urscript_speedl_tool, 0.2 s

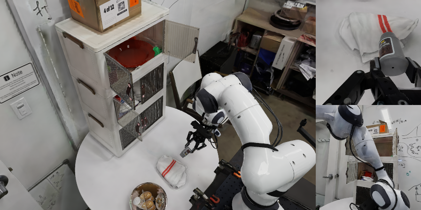R 189 1237 821, -56 71 -43, -64 -5 76, 41. Camera 1357, 0 72 69, 100 0 0

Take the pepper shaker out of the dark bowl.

speedl(in_tool([-0.087, 0.061, -0.046, -0.32, 0.30, 0.32]), a=5)
rq_move(253)
